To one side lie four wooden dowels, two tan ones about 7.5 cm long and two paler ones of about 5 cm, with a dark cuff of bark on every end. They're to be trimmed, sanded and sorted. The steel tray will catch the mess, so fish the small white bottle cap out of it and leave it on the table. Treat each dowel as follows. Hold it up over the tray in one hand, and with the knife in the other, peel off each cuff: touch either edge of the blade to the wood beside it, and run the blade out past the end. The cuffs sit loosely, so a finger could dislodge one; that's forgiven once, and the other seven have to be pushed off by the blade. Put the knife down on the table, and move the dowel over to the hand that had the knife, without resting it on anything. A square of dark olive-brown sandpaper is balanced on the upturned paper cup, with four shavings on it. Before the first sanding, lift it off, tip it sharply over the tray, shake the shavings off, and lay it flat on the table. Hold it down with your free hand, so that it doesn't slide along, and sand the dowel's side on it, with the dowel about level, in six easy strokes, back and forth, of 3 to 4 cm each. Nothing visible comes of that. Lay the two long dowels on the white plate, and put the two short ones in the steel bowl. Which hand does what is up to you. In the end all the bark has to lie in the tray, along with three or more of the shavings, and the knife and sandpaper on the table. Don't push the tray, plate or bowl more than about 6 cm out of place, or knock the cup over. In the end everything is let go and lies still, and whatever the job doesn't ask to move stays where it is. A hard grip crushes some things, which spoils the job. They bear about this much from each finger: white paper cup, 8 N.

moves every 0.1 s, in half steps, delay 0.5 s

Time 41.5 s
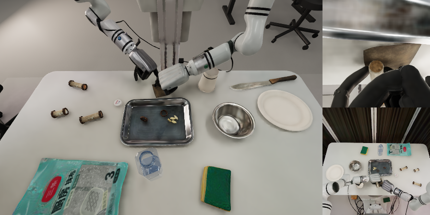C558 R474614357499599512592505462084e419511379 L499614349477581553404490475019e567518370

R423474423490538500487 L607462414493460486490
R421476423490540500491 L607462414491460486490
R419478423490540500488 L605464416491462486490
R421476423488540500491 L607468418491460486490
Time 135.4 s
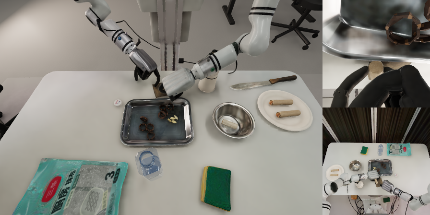C558 R475614357500599512593504462084e418512380 L502614340473583549406489467021e569520371

L487500531502508500490
L489500526500508500490
L491500522500508500490
L494500512
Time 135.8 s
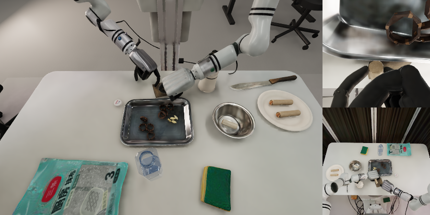C558 R475614357500599512593504462084e418512380 L502614341474582550406489468021e568520371

L498500504
hold
hold
hold
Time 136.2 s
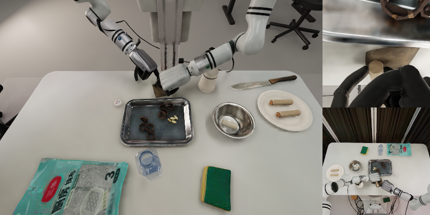C558 R475614357500599512593504462084e418512380 L500614348476582553404489474021e568519370

R498494502 L506482496500498498490
R498486502 L512466492500496498490
R498476500 L542460460496482494490
R498468492 L572466439492472490490
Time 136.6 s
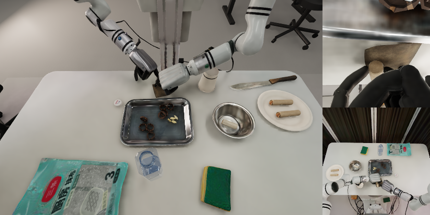C558 R475614357500599512593504462084e418512380 L499614348477582553404489475021e568518370

R487464486 L595466426493464486490
R479462483 L603464420491462486490
R471460483 L607460418491460486490
R469460483 L607462420491460486490
R469462483 L607464420491460486490
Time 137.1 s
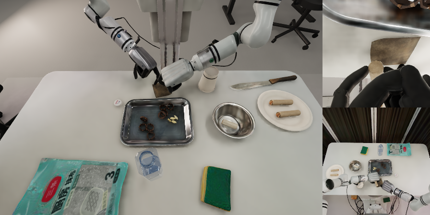C558 R474612358499599514593506463084e417509380 L504609345476583550405491469021e573511368

R471462483 L607466422491460486490
R475464485 L605480426492462488490
R475466485 L601492428492462488490
R479470487 L590512438494466488490
